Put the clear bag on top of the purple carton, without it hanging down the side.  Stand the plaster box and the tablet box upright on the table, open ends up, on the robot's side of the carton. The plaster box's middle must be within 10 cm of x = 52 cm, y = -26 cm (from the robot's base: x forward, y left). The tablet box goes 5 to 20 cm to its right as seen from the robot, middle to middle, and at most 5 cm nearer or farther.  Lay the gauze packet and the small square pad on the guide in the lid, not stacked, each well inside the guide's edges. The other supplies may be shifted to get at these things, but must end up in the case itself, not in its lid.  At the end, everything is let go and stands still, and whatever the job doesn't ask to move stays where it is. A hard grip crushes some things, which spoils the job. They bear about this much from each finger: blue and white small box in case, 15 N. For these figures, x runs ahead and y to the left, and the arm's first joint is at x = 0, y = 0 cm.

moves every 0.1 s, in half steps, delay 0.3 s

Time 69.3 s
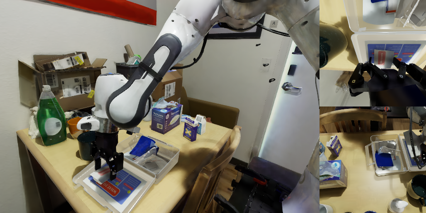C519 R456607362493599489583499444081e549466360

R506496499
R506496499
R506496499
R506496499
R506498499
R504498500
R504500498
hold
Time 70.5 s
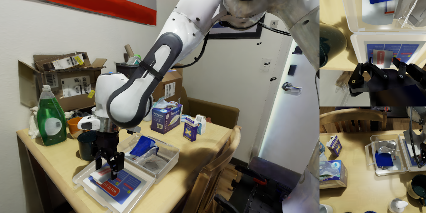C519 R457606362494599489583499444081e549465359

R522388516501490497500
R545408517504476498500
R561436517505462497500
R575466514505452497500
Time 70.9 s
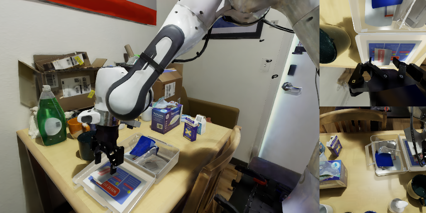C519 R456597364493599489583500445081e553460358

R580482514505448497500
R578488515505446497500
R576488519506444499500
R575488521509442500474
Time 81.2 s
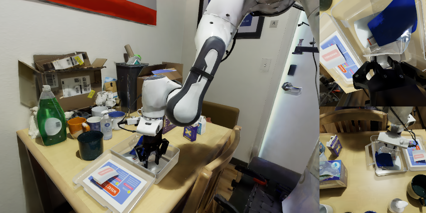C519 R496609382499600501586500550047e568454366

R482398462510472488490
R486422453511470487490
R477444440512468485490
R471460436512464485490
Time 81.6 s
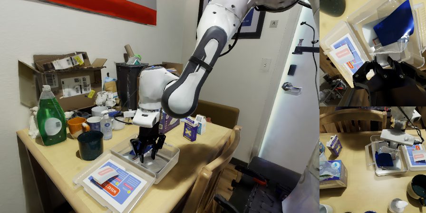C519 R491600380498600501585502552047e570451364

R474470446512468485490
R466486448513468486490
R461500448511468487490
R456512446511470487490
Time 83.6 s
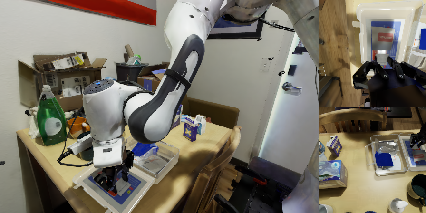C519 R471608353507598516555483582047e550461356

R504504507504502498514
R506504506501502497514
R506502506501502497513
R502498504
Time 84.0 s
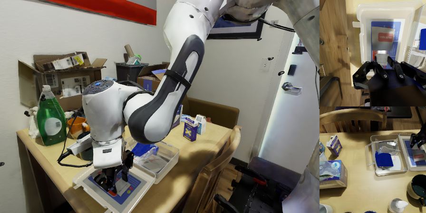C519 R471608353506598517555482582047e550461356

R502494504
R504494503
R503494501
R503494501
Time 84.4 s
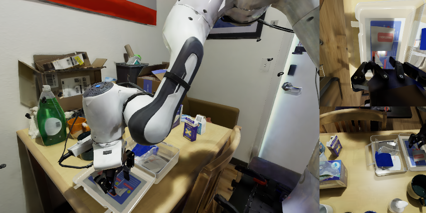C519 R472609354507598517555482581060e550462356

R502494499
R502494499
R502494499
R501494497
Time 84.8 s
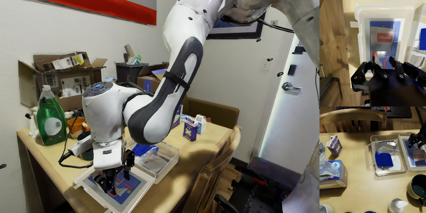C519 R472609355508598518555481581060e550462356

R501494497
R501494497
R501496497
R502496499
R503496501
R503496501
R503496501
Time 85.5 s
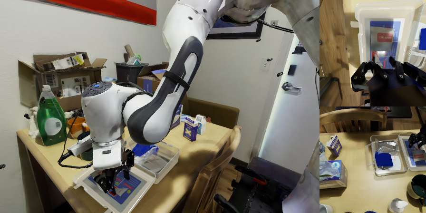C519 R472609354508598518555481581060e550462356

hold
hold
hold
R504500498
R504500498
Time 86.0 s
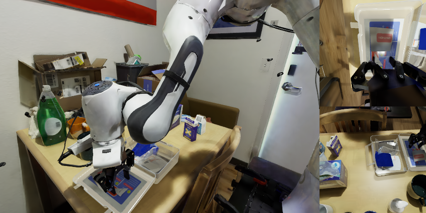C519 R471608355508598517556481581060e550462356

R504500498
R501470493
R498440488
R498406483
R499384485
R515364490
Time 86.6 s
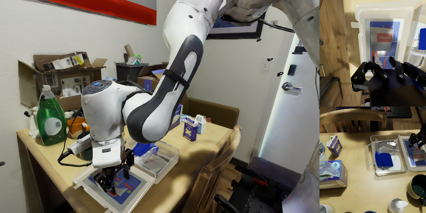C519 R471607354508598517556482581060e551460356

R530354497
R539364504
R541378510
R532420510
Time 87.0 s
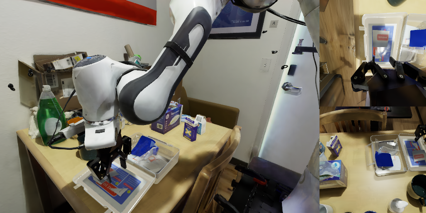C519 R470588350508598515555483581060e559451350

R523456508
R513484507
R505498504
R498500505
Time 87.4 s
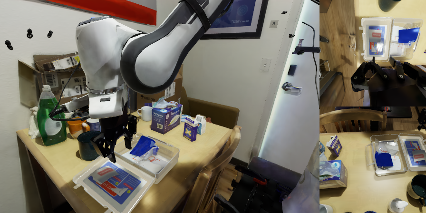C519 R475573351508598517555481581060e568443343

R494498506
R491498505
R491498500
R490498498
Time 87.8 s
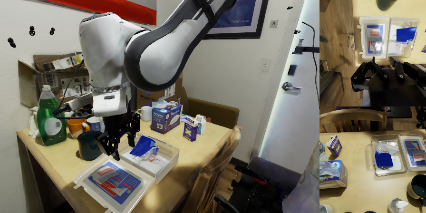C519 R477573351509598518555480581060e569441342

R492498498
R493498499
R496500500
hold
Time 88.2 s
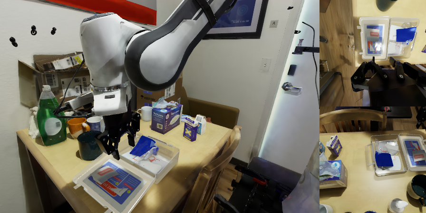C519 R476573351508598518555481581060e569441342

hold
hold
hold
hold
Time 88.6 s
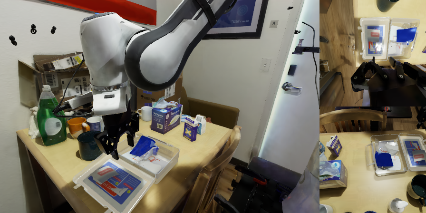C519 R476573351508598517555481581060e569441342

hold
hold
hold
hold
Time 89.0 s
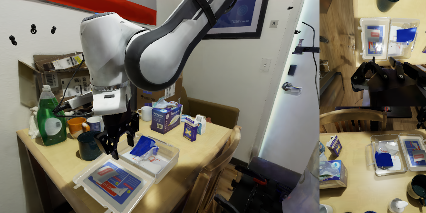C519 R476573351508598517555481581060e569441342

hold
hold
hold
hold
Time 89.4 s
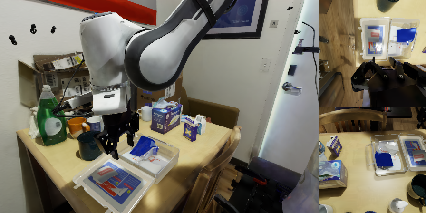C519 R476573351508598517555481581060e569441342

done
